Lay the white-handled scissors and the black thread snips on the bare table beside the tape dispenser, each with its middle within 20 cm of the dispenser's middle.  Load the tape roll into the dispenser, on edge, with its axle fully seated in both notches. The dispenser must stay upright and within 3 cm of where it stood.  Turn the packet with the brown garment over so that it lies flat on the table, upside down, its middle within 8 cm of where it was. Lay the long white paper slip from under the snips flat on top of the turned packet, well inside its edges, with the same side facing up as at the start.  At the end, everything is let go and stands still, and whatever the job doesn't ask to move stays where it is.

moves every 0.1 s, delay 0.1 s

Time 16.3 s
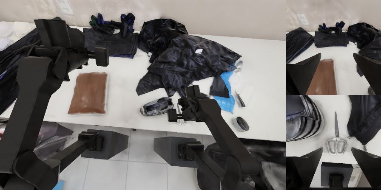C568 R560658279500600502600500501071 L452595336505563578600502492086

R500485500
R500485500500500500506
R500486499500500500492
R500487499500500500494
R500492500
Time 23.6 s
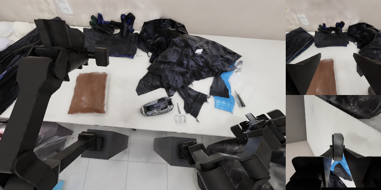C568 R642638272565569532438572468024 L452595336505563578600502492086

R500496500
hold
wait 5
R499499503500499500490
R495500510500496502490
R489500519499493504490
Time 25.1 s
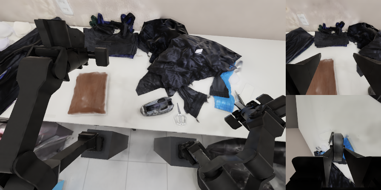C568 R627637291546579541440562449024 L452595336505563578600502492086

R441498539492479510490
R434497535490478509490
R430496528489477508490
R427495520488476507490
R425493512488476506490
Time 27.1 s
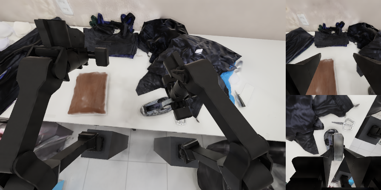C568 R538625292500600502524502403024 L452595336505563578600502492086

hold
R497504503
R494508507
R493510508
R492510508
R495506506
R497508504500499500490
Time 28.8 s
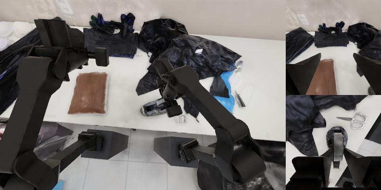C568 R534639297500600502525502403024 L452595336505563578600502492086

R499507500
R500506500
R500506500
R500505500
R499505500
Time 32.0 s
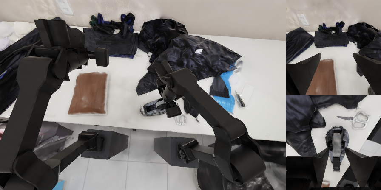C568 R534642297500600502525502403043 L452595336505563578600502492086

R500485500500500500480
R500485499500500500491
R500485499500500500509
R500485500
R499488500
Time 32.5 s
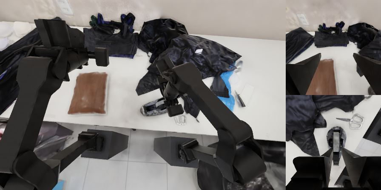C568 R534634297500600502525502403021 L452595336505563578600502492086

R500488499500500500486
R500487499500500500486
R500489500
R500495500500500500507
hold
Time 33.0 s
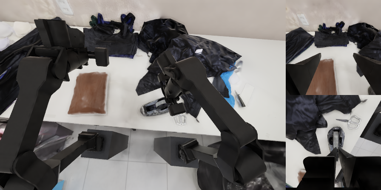C568 R534629297500600502525502403004 L452595336505563578600502492086

hold
hold
L496503501499498499500
L486513502495492496500
L472526502490484493500
L459539500486476490500
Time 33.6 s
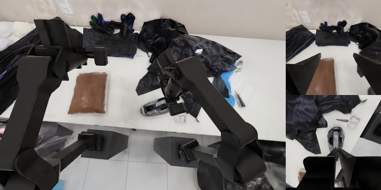C568 R534629297500600502525502403004 L447600337500567574600497503086

L448547495484469487500
L440553488482464484500
L436557478481459483500
L437558469481456482500
L442555461483455483500
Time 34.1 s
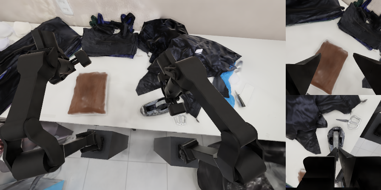C568 R534629297500600502525502403004 L421623330483587547579484559086

L448551454484455484500
L458546452485457486500
L468539454486461488500
L477531459489468490500
L485522468492476493500
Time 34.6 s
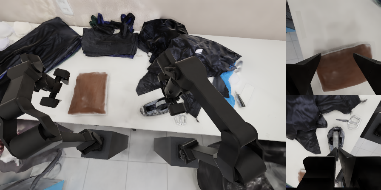C568 R534629297500600502525502403004 L398647306486599506509495599086

L492514480495486496500
L497506492498494498500
L499501498
hold
hold
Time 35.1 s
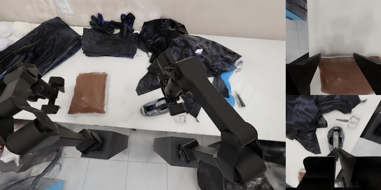C568 R534629297500600502525502403004 L396650301490599500497500600086

hold
R496500505501499501500
R485502517503496502500
R468504533506492503500
R451506547510488504500
R436510555512485506500
R423514556514483507500
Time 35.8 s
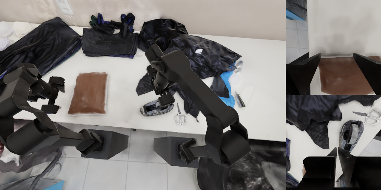C568 R520631311495599512536513407004 L396650301490599500497500600086

R413519553514482508500
R408522546514482508500
R408524536513483508500
R415524526512485508500
R426522516511487507500
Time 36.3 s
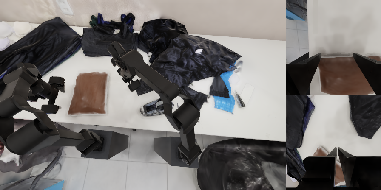C568 R476643334476592530557538428004 L396650301490599500497500600086

R443518508508490505500
R466511504505494503500
R488504502502497502500
R498500501
hold
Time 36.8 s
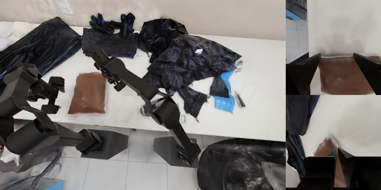C568 R457650338466587535563549439004 L396650301490599500497500600086

hold
hold
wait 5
R500507500 L500506501500500500460
R500512501 L500512500500500500460
R500516500 L500515500500500500466
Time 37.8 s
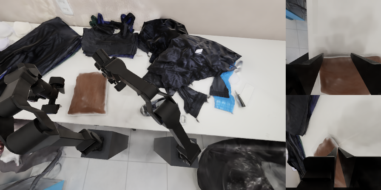C568 R457651338465587535563549439004 L396651301490599500497500600062

R500515501 L500515500499500500488
R500516500 L500515500499500500508
R500512500 L500511500
R500511500 L501511499500500499472
R500513501 L500512500500500500473
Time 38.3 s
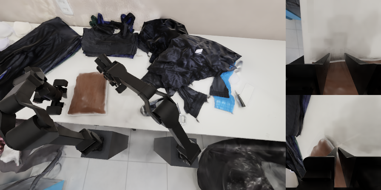C568 R457658338465587535563549439004 L396658301490599500497500600025

R500516501 L500515500500500500486
R500510500 L500510500500500500507
R494504499501499501500 L506504500
R487500499502499502500 L512501501
R488500500502499502500 L512501501
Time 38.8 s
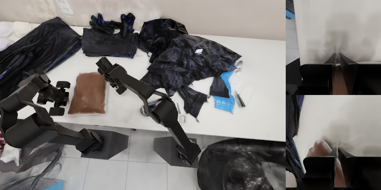C568 R455662338464586535563551441004 L398662301490599500498500600009

R495501504502500502500 L511501498500497500500
R500501508 L513501495500493499500
R500501509502501502500 L515501494500491499500
R500500508 L514501494500492499500
R501501508501502501500 L514501494500492500500
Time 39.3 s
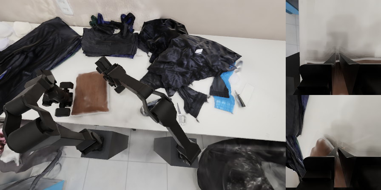C568 R453662341462584538561554442004 L403662300490599499488500599009

R501500509502502502500 L515501494500492499500
R502500509502502502500 L515502494500491499500
R502502508 L513501495500492499500
R501501507501501501500 L514501495500493500500
R500500508502501502500 L515501495500492500500
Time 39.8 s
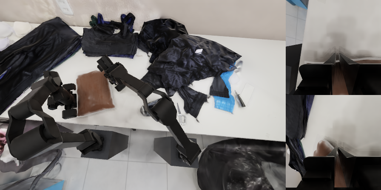C568 R454662345460582541558557442004 L410662297490599497475500597009

R500501508502501502500 L515501495500492499500
R501501507502501502500 L514501496500492499500
R500501507 L514501496500493500500
R499501506 L515501496500492500500
R500500507500501500500 L515501496500491499500
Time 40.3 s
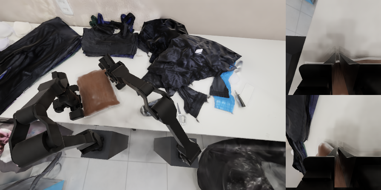C568 R454662349459580545555561443004 L418662295490599496461500592009

R501501507 L515501496500492499500
R503497505 L506496496500495500500
R505491504500501500500 L498491496
R505487502 L495487497
R503485501 L498485499
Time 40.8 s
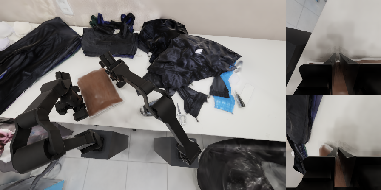C568 R456660351460580545554560442004 L420660293491600495454500589009

R501484500 L499485499
R502485501 L499485499
R502485500 L499485499
R501485500 L499485499
R502485501500501500500 L498485498
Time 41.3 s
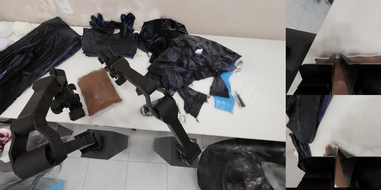C568 R456652351460580545554560442004 L420652293491600495454500589009

R501490500 L499491499
R500493500500501500540 L500497500
R500493500500500500540
R500492500500500500540
R501493500500500500540
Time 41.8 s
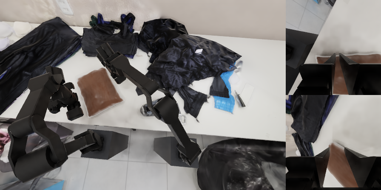C568 R456648351460580545554560441053 L420650293491600495454500589009

R500494500500500500533
R500494499500500500517
R500494500
R500496500
R500496500
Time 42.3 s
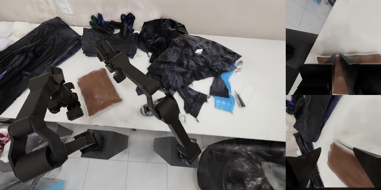C568 R456644351460580545554561442086 L420650293491600495454500589009

R500495500
R501496500
R501495500
R501496500
R499495500
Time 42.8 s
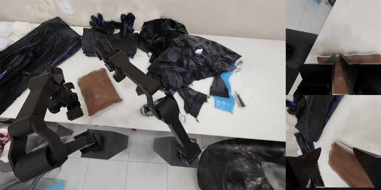C568 R456642351460580545554560441086 L420650293491600495454500589009

R500496500
R501495500
R500497500
R500498501
hold
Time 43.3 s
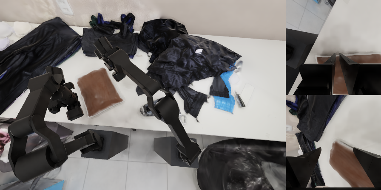C568 R456640351460580545554561442086 L420650293491600495454500589009

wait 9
L499499500500501500500
L498498504500504500500
L497496510500508500500
L496495515500512499500
L494494519500515499500
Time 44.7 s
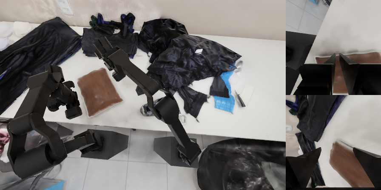C568 R456641351460580545554560442086 L419649295491600496460500592009

L493494522500517499500
L492493526500520500500
L491493529500523500500
L491494531500525500500
L491495533500526499500
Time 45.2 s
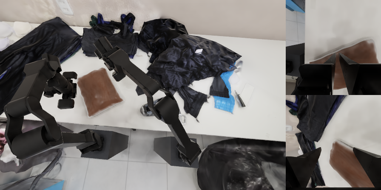C568 R456641351460580545554560441086 L414646309492600499497501600009

L491496534500527500500
L491497536501528500500
L491498536501528500500
L491500536501528501500
L491502534500527501500
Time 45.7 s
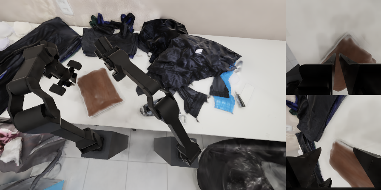C568 R456641351460580545554560441086 L410646327494600504543499590009

L492502533500527501500
L493503531501526501500
L494504529501524502500
L495505526501522502500
L495504523501519502500
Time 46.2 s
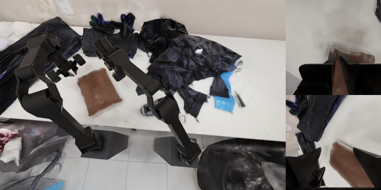C568 R456641351460580545554560441086 L406648340494600507575500566009

L497504520500517501500
L497503516500514501500
L498503511500510501500
L498502506501505500500
L499501503
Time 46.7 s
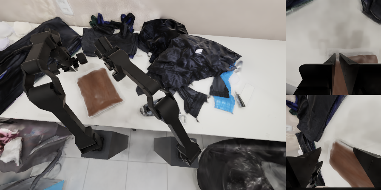C568 R456641351460580545554560441086 L405650348495599509588500547009

hold
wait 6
R499499498
R499498495
R497496489500501502500
R496494484501501503500
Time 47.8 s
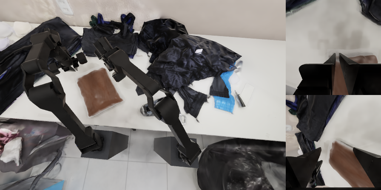C568 R456640349460580545554561441086 L405650349495599510589500546009

R496495479501501504500
R496495474501501504500
R497494469500502505500
R499495466500502506500
R502497463500502506500
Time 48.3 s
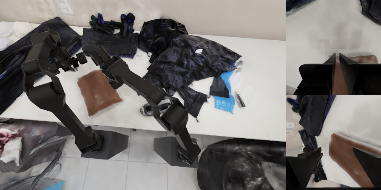C568 R454637336455576547547565441086 L405650349495599510589500546009

R505498462501502506500
R508500461501502506500
R510502460500502506500
R512503462500501506500
R513504464500501506500
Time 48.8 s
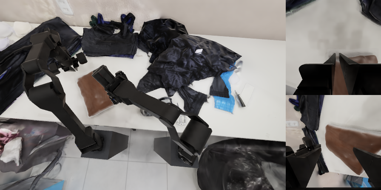C568 R458636316448570550538571440086 L405650349495599510589500546009

R514505469500501506500
R513505473499501505500
R512505477499501504500
R509504483
R506502491
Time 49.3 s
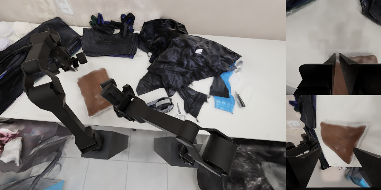C568 R463638304444566550532573439086 L405650349495599510589500546009

R503501497
hold
hold
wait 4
R499505500 L500505500
R500512501 L500509500
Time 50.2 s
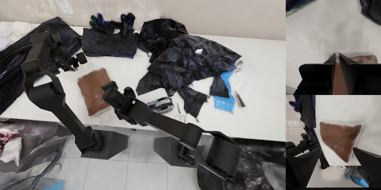C568 R464639302444565550531573440086 L405651349495599510589500546009

R500516501 L499512499
R500516501500501499500 L499512499
R499515501 L500511499
R499513501 L500511499
R500509501 L499507499
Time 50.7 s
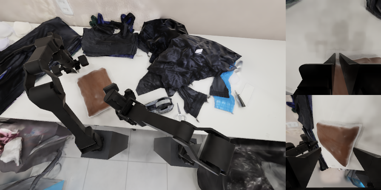C568 R464646303445566551531573440086 L405656348495599510589500546009

R499507501 L499506500
R499508502501500500500 L500506500
R499509502 L500506499
R500509502 L500505499
R499507502 L500505500
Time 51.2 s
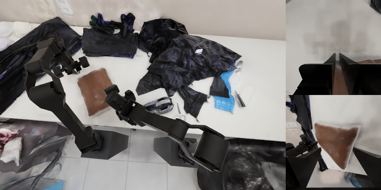C568 R464650304444565552531574440086 L405658348495599510589500546009

R499507501 L500505500
R499506501501501500500 L500504499
R500506501 L500504499
R500505502 L500503500
R500505501 L500503500
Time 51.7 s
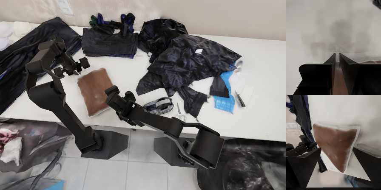C568 R463653304445565553530574440086 L405660348495599510589500546009

R499505501 L500503500
R499505501 L500504499
R499505501 L500505499
R499505501 L500505499
R500504501 L500503499
